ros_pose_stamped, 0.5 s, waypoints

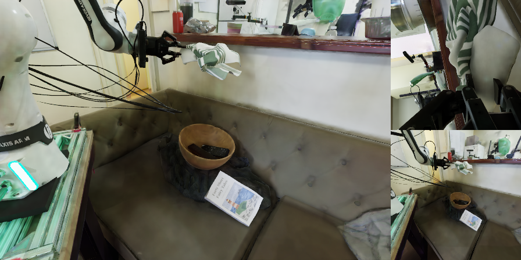R 500 349 292, 96 -24 -13, -9 17 -98, 26. Camera 254 -492 391, 29 82 -49, 94 -34 -1
pose: {position: {x: 0.4997, y: 0.3490, z: 0.2922}, orientation: {x: -0.419, y: 0.626, z: -0.488, w: 0.441}}
gripper: {position: 0.0263}

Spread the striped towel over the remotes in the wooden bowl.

pose: {position: {x: 0.5003, y: 0.3551, z: 0.2166}, orientation: {x: -0.377, y: 0.677, z: -0.484, w: 0.408}}
gripper: {position: 0.0001}
